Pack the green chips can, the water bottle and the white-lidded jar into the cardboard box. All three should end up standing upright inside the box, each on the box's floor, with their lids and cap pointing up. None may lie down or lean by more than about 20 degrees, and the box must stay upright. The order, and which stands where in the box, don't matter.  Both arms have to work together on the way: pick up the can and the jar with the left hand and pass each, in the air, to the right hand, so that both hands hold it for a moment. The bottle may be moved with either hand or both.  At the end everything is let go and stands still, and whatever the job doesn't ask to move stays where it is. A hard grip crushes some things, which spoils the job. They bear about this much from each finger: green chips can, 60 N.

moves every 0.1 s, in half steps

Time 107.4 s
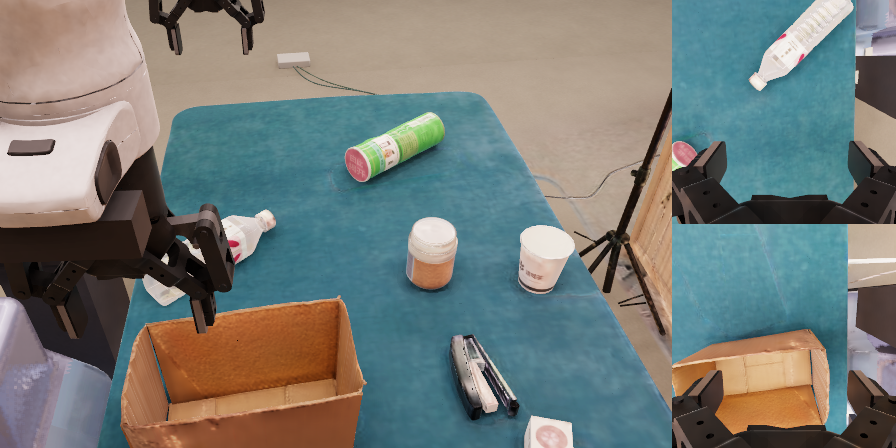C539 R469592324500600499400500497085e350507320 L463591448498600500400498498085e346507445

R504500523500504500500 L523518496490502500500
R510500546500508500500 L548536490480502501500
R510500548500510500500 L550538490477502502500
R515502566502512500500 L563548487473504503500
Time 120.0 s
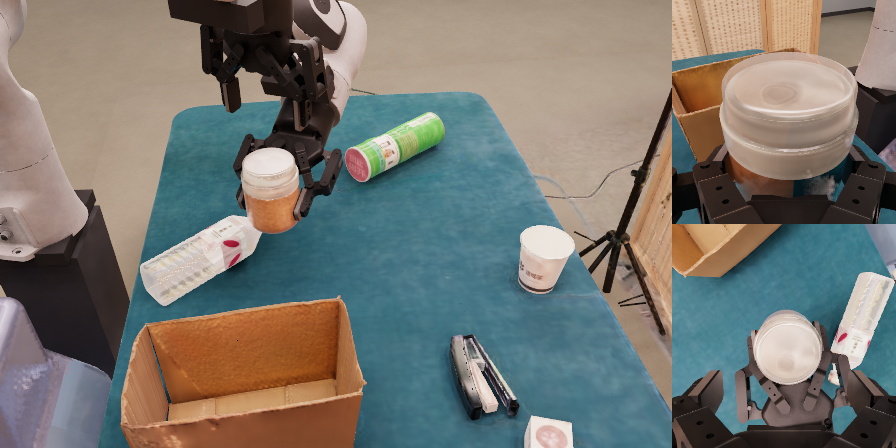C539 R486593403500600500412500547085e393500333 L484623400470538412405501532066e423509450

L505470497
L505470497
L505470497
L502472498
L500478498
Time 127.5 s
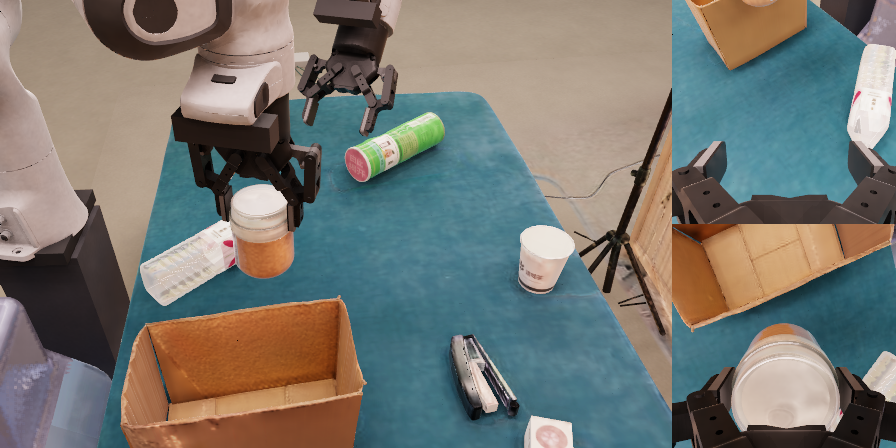C539 R484612380498600497402499521067e389499330 L505620445472571436411507546085e425512456

R487484421507472497490 L551568594528522478500
R486484418507472495490 L550568596530522479500
R486484416507472495490 L552568598532524479500
R485486422505472495490 L549566594530524481500
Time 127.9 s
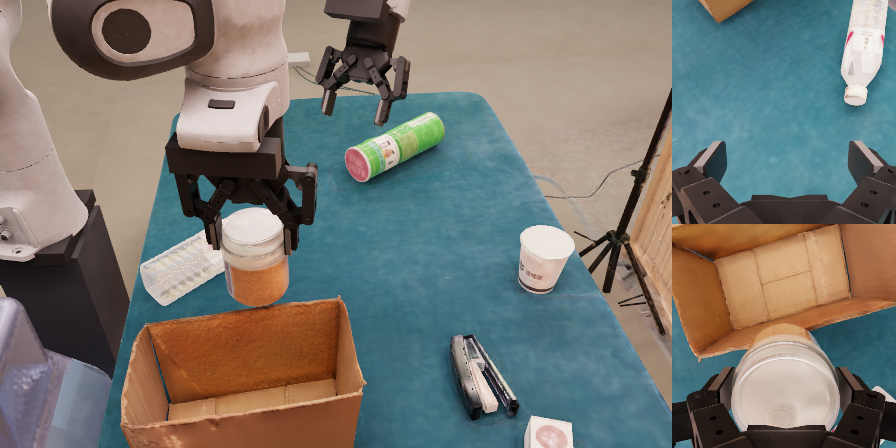C539 R483611369498600497400498508067e384499328 L512623457476582448415508552085e427513456

R485486420505472495490 L551566594530524479500
R485486420505470495490 L552566596532526479500
R487486425505472495490 L549566592532526481500
R487486421505472495490 L551566594532526481500
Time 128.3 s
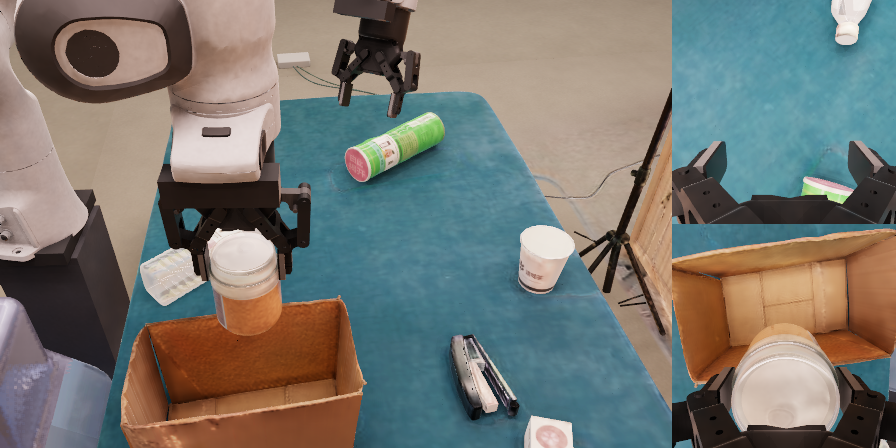C539 R482611358498600498400498496067e380499326 L518626468482591462419508559085e429514457

R488486417505470497490 L552566596532526481500
R489486421505472497490 L549564592531526483500
R490488441503478496490 L550564596531526483500
R490488462501486494490 L551564594533526483500
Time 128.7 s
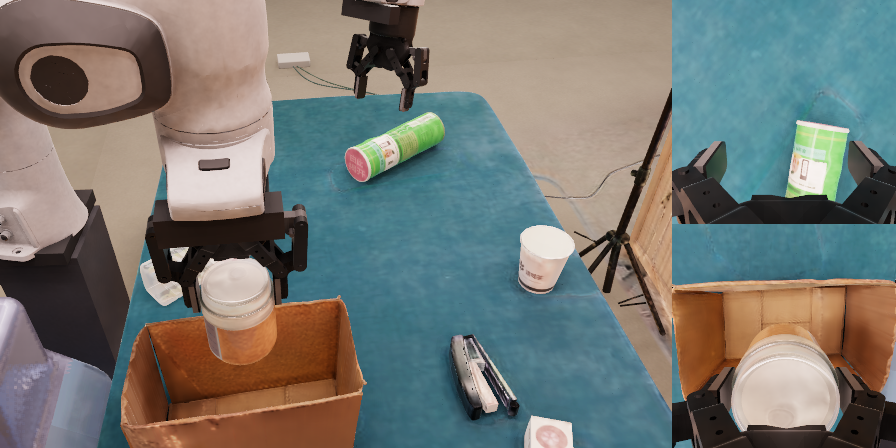C539 R482611349498600500401498486067e377499324 L525629480489597476424507565085e431515457

R492488478499490494490 L548562589531526485500
R493488485499492494490 L535558569524522490500
R494488487499492496490 L530554560522522492500
R496488487501494496490 L529552556519520493500
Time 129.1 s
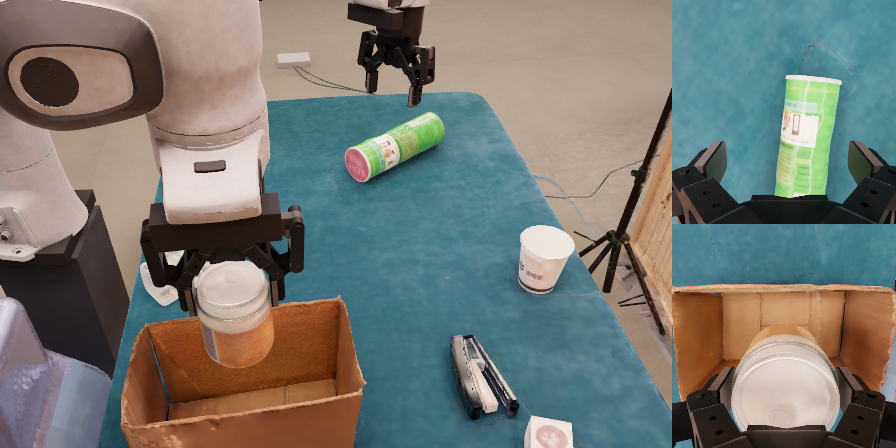C539 R481611349498600500401498483067e375500324 L530631488494599487428505569085e433517457

R496490487501496496490 L527552553519520493500
R498494489 L524550551517520495500
R497496491 L520550546517518495500
L519548542515518496500
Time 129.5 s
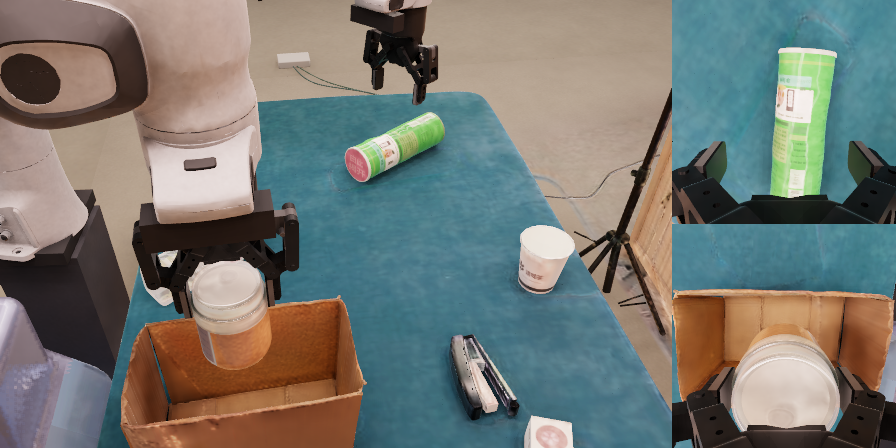C539 R480609347500600500402500482067e373500324 L533632493498600492430504571085e433518457

L518548540514518498500
R504502503 L516548537514518498500
R504502503 L516548537514516498500
R504502503 L515546533513516498500
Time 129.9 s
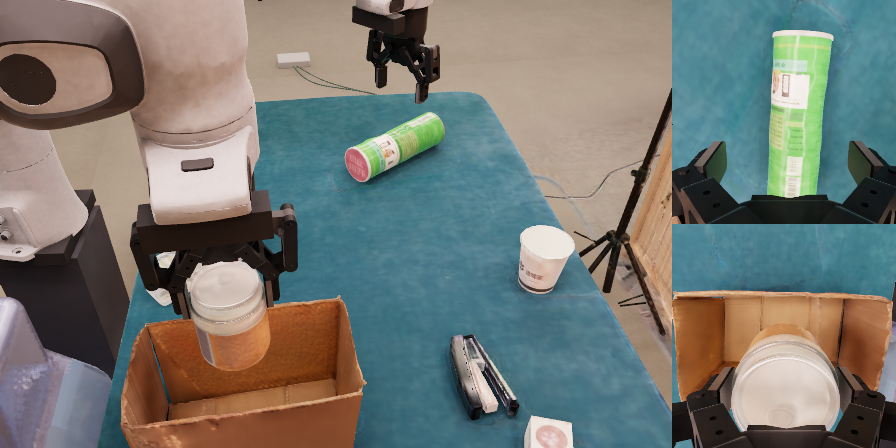C539 R480609347500600500402500482067e372500324 L534633495500600496431503572085e434518458

R504502503 L511546528510516500500
R503502505 L508544524510516502500
R503502505 L506544523510514502500
R503502505 L506544521510514504500
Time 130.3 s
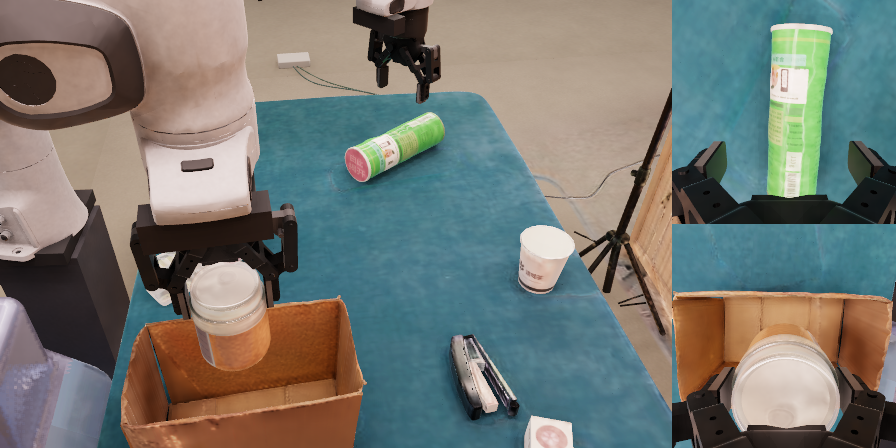C539 R480609347500600500402500482067e372500324 L535633496501600497432503573085e435519458

R503502505 L506544521508514503500
R503502505 L505540517506512503500
R503502505 L506528511504508501500
R503500505 L505514507
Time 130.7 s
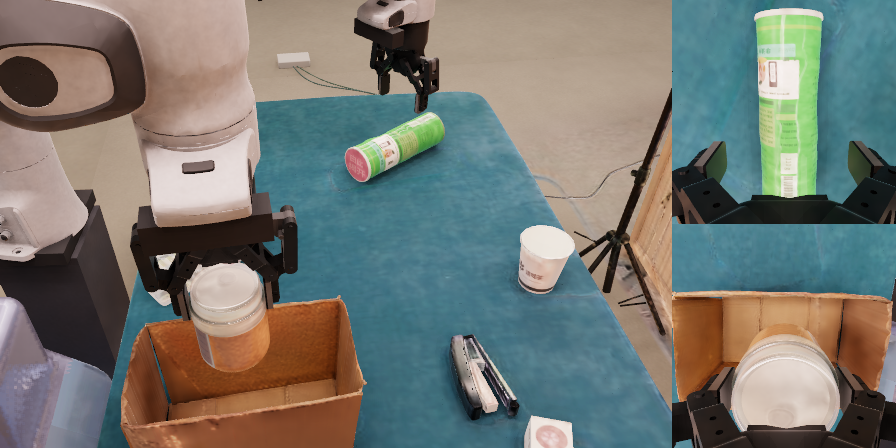C539 R480610347500600500402499482067e372500324 L535639499500600500436500577085e438521458

R505500505
R505498505 L500492500
R503498505 L498490500
R501498504 L494492499
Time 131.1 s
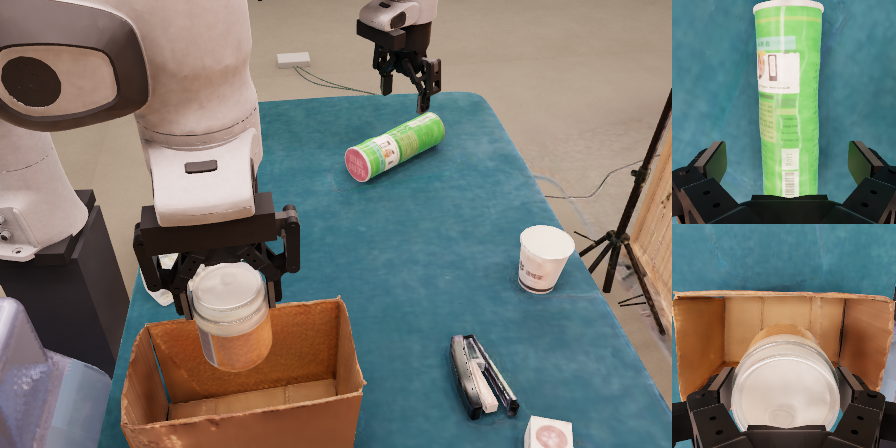C539 R481610347500600500402500482067e373500324 L536639499500600501436500577085e438522458

L492494497
L493496495
L493496495
L493496495
L493496495
L491498494
L491498494
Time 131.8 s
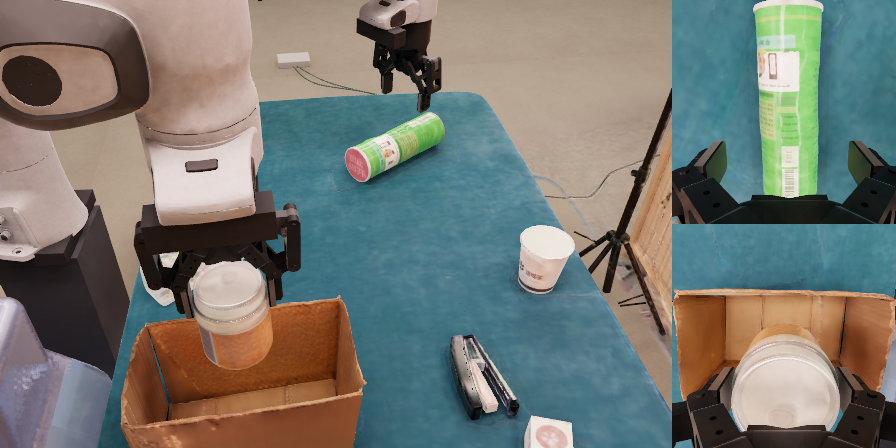C539 R481609347500600500402500482067e373500324 L536638499501600501436500577085e438522458

L491500494
L492500497
L496500497
hold
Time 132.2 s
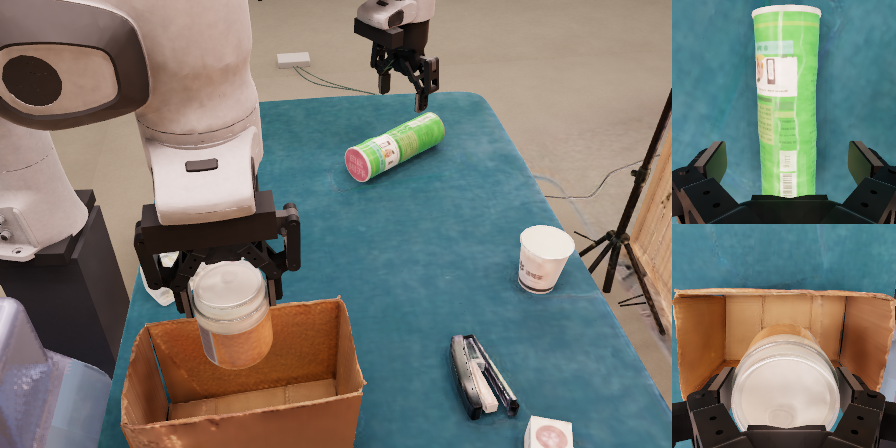C539 R481609347500600500402500482067e373500324 L535638499500600500436500577085e438521458

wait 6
R499530494 L502528500
R498560489 L502556502
R498558489 L502554502
R497576491 L507576507
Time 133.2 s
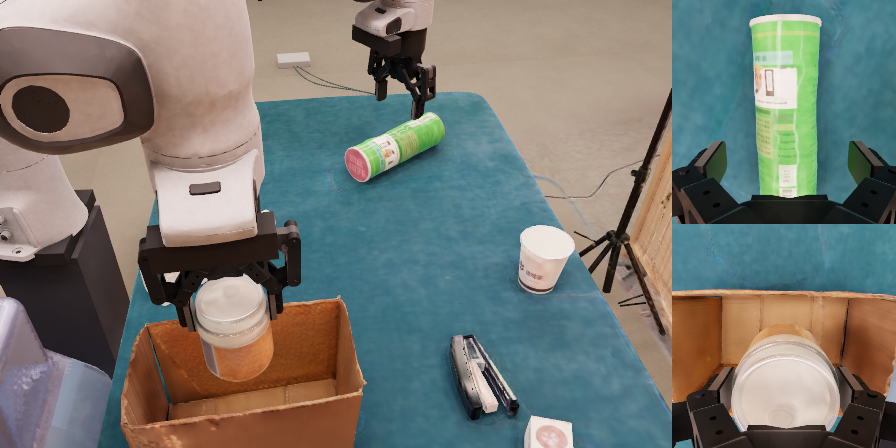C539 R480615347499600500402499482067e376499324 L534642498498600499436499577085e439522458

R499584492 L512592510503498496500
R501576494 L514588511
R499586494 L517590509
R501592494 L517588509501496494500
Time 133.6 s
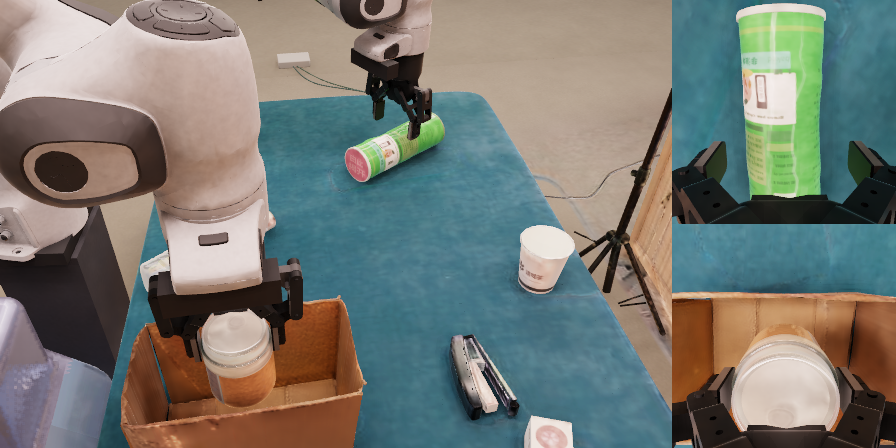C539 R480626347499600501402500482067e384499325 L533653498497600500437498577085e442526459

R501582494 L519574509499496494500
R499588494 L521566510499496494500
R501592494 L523560508499496494500
R501576494 L525548508499498492500
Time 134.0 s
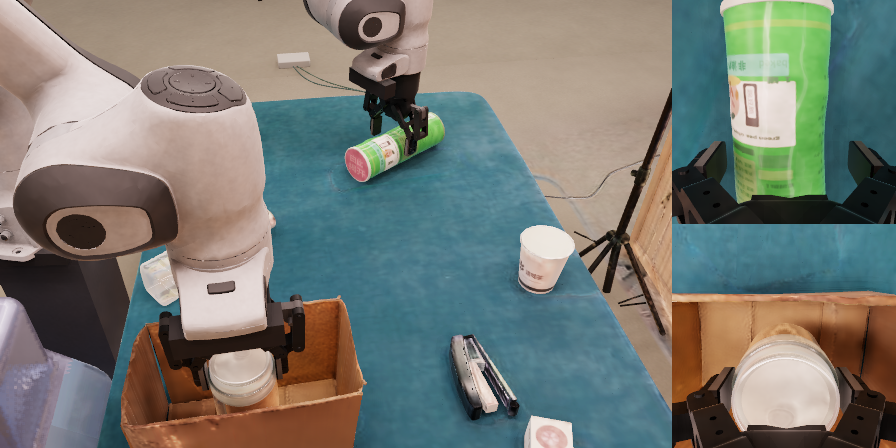C539 R480638347499600502401500483067e395499326 L532661498496600500436497577085e445530460

R502568488 L527534507499498492500
R503560482 L527524509499498492500
R504550478496496497490 L527518509499498494500
R504544478496496497490 L527516509499498494500
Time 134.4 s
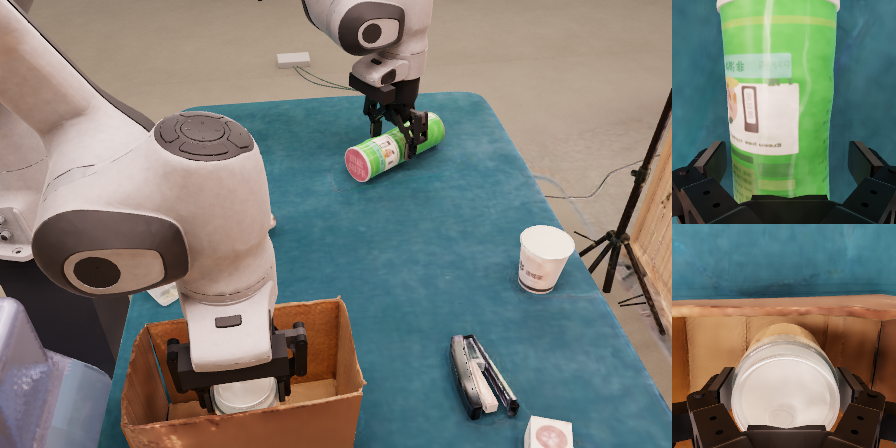C539 R481647346499600502401499483067e403501326 L532662498497600500436498577085e446531460

R501530482496496497490 L527516509499498494460
R501518484 L523516508499498494460
R500508488 L515514507501500496460
R502502488 L508510503500500498460
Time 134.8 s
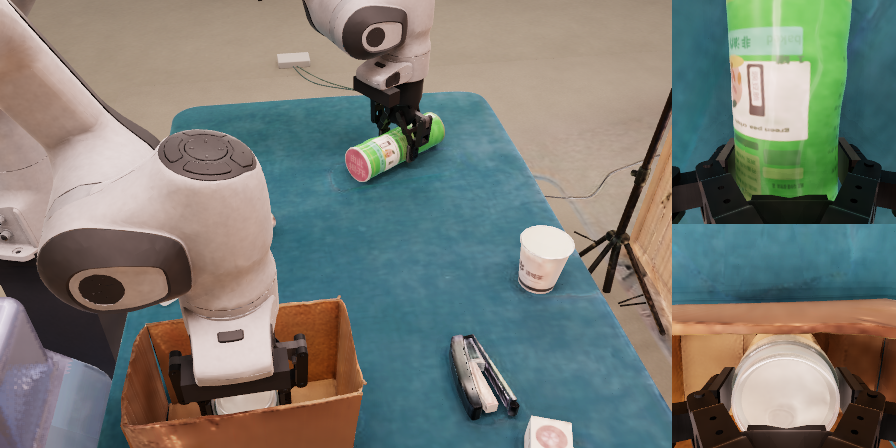C539 R481649345499600502401499483067e407501326 L535664499499600500435499576063e447533460

R502502488496498497490 L504504501500502500460
R502502488 L502502500500502500460
R500502490 L502502500500502500460
R497502493
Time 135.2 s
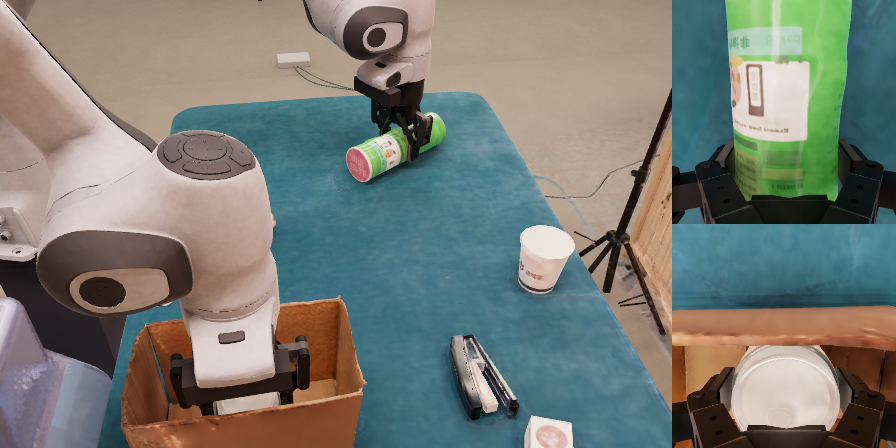C539 R481649344500600500402500482067e407501326 L535664499500600500435500576063e447533461

R496502497
hold
hold
R500500502500500498518 L498472500491496505490
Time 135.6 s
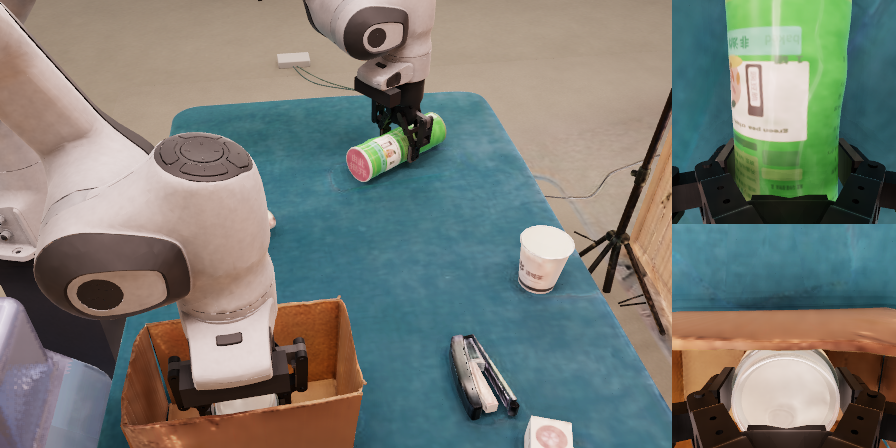C539 R481650344500600500402500482067e407501326 L535664499500600500435500576063e448533461

R500500502500500498518 L498442500484494511490
R500500500500500500518 L496432499482492513490
R498500500500500500512 L493410493477492514490
L487394482471490517490
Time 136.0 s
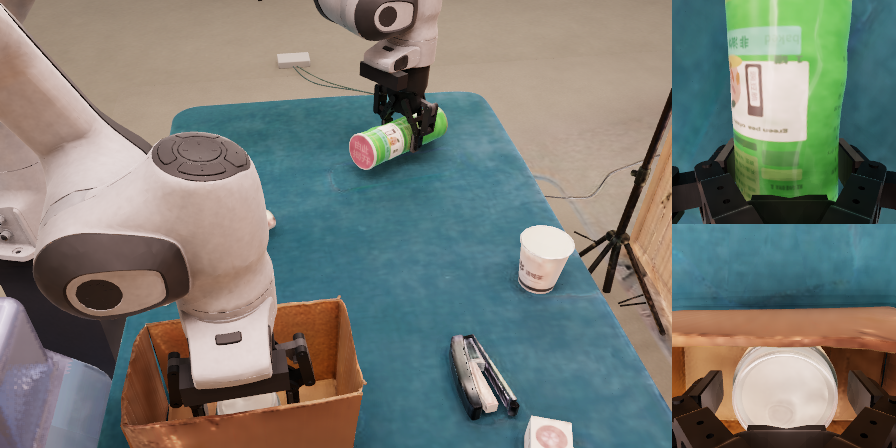C539 R481650344501600500402501482085e407501326 L536658500495599491432503574063e447533463

L480388472468490519490
R498464500 L470378452464488522490
R498430500 L460374436459486525490
R496402499 L452390423461484526490
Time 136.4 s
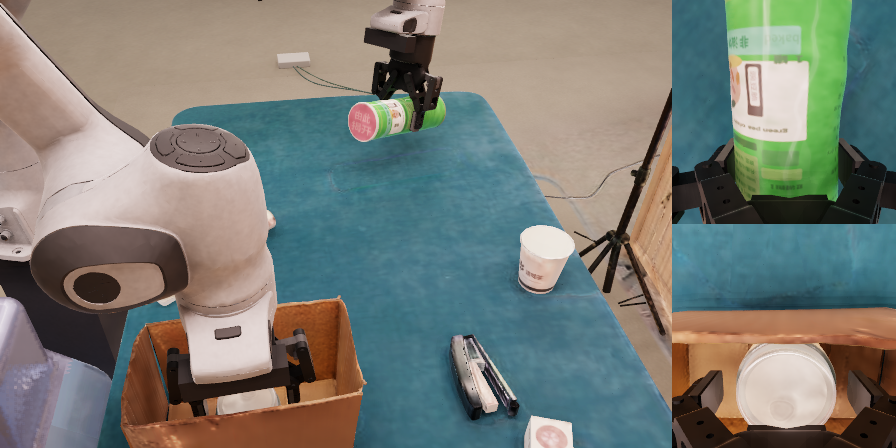C539 R481646344501600499402501482085e403501326 L534645494486595472428510569063e444531466

R496384501 L449406418465484524490
R495378505 L446422416470484523490
R492406509 L453440433478488521490
R490410512506496503500 L449444430480488521490
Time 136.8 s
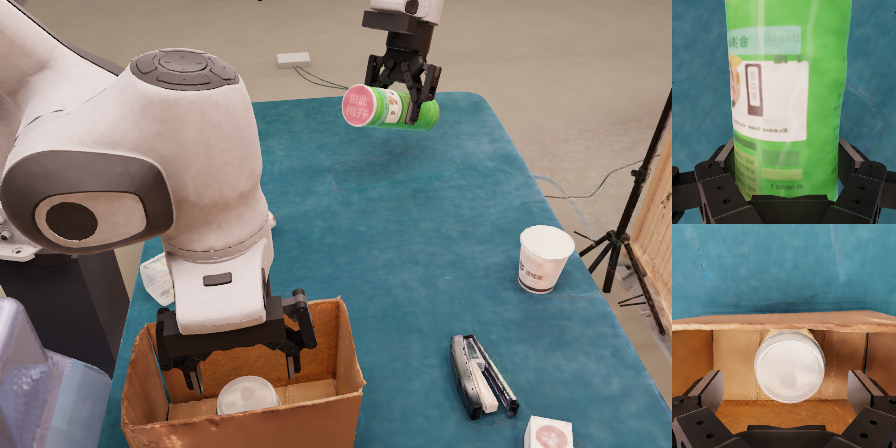C539 R482631342502600497401502484085e388499325 L530637483480588457425514564063e442529467

R487412514505496505500 L442442425478486521490
R489404516505496505500 L436438414476484524490
R491418519507496505500 L439444431480486521490
R493414519507496505500 L433442428480488521490
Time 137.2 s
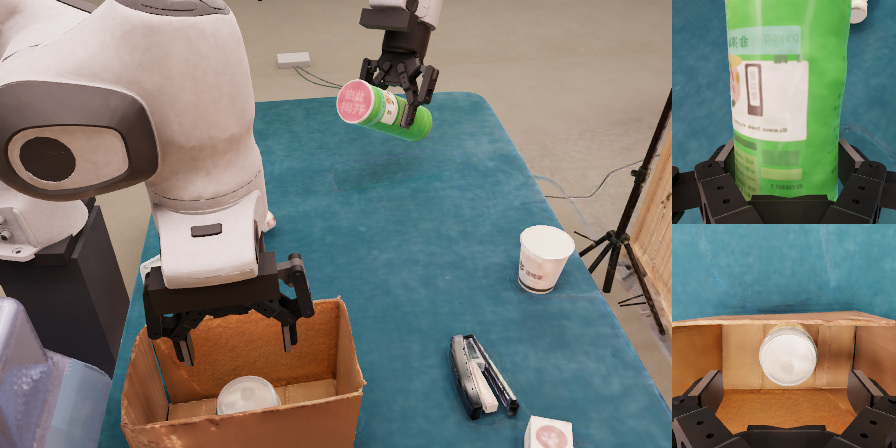C539 R482620342502600496401502484085e379499325 L526634473477581446421516559063e441528467

R490410521509494506500 L428440423480486523490
R490400521509494506500 L424438412476486524490
R490418521509494506500 L431444427482488521490
R490414521510496504500 L430442425482488521490
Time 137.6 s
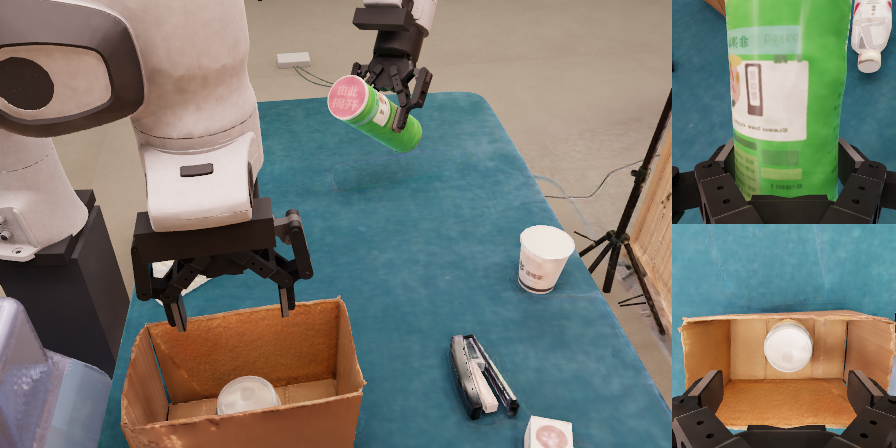C539 R482608342503600495401502484085e371500324 L521630463474573437417517554063e440526466

R490410523511496506500 L426440420480488523490
R490402525511496506500 L422436411475486526490
R492418525511496506500 L429444429482488523490
R491414529511498506500 L427444429482488523490
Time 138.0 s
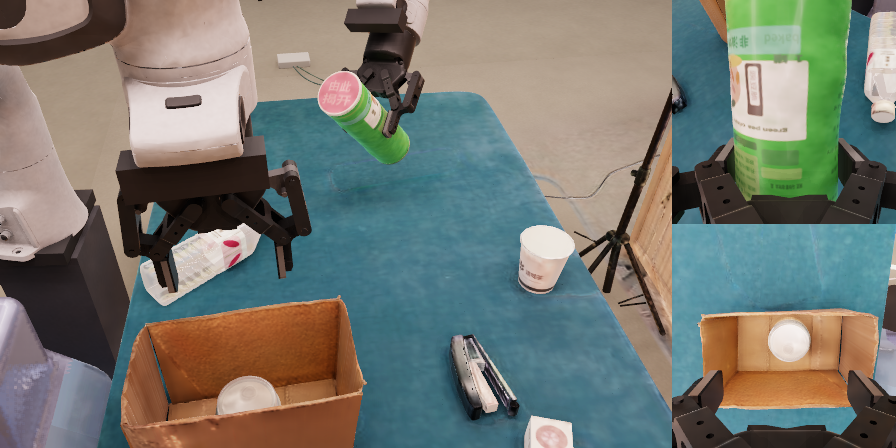C539 R482596342503600495401502485085e366501324 L516626452472563427414517548063e437523466

R490412535511502506500 L426442424480488523490
R489404539511504506500 L420436413475488526490
R492420537511504506500 L427442429482490523490
R492420547511508506500 L427442429482490523490
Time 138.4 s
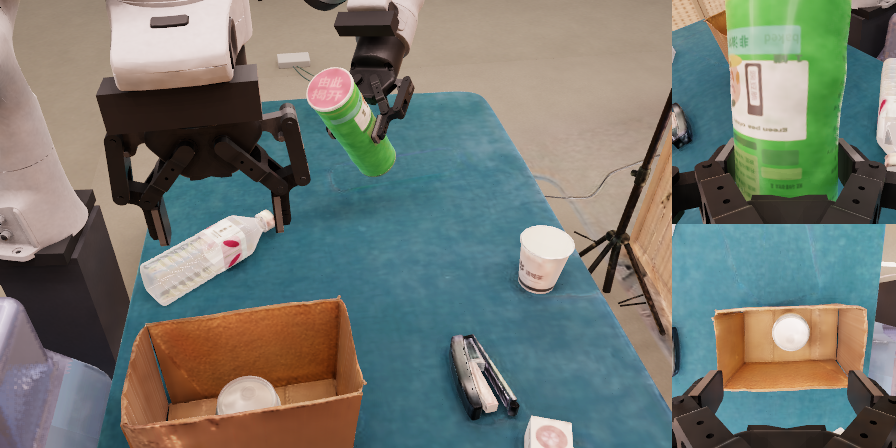C539 R483584344503600495401503488085e364502324 L511622442471552419411517542063e435521465

R490420557511512506500 L426440424479490525490
R491412565511516506500 L421436415477488527490
R491428561511512506500 L429444431482492523490
R492436570509518508500 L427444429482492523490
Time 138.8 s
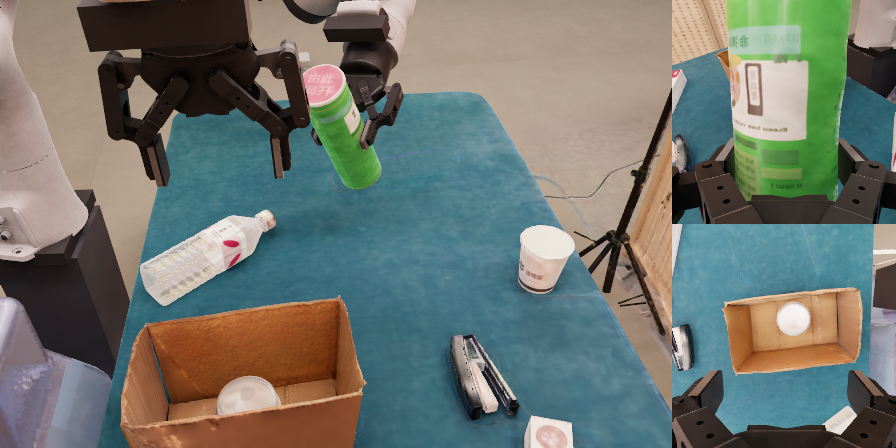C539 R483573349504600496400504496085e364502324 L506618431472540413408515537063e433519464

R493448578509524508500 L423442426479490525490
R495450588509528508500 L421438417477490527490
R497462577511520508500 L426444433482492523490
R499474577510522510500 L427444431482492523490
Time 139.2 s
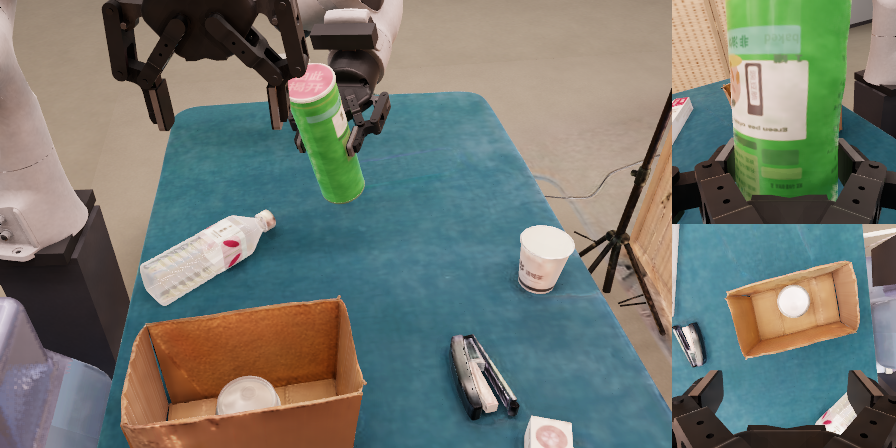C539 R483567357505600496401505510085e365502326 L501614421473527408406513531063e431517462

R499484579510526510500 L425440426479492525490
R499488587510530510500 L421436417477492527490
R497490575508522510500 L428444433482494523490
R499490575508522510500 L426446433481494525490
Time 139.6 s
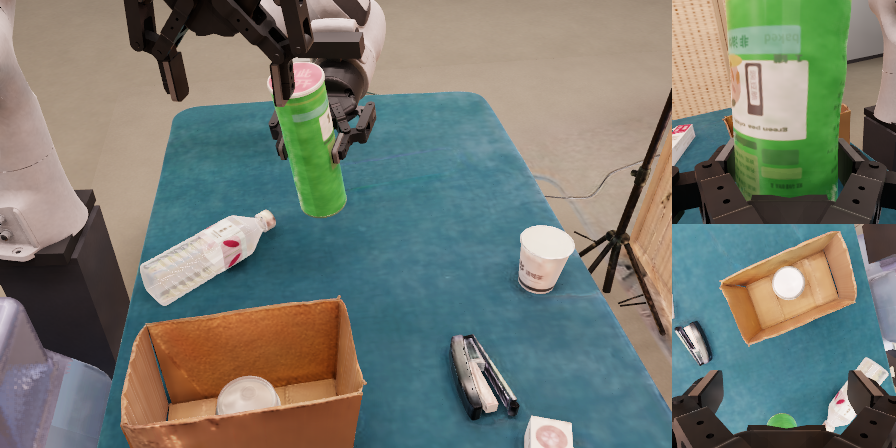C539 R484567366505600496403505524085e368501327 L496609411476514404404510525063e429515461

R499490577508526510500 L425444428481494525490
R500490583510530510500 L423440420477494527490
R498492573510522510500 L428446433482496523490
R498492583510528510500 L439456455491498519490
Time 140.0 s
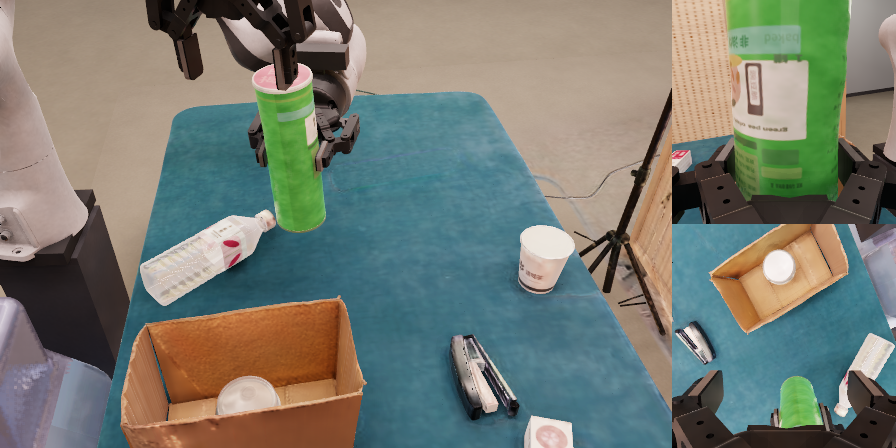C539 R484566375504600496407506538085e372501329 L491605401480502402402505520063e427513459

R500492593508534510500 L451464477498502514490
R499492587508530510500 L459466491500502512490
R500492595508532510500 L465468494500504510490
R500492591508532510500 L465470494500504510490
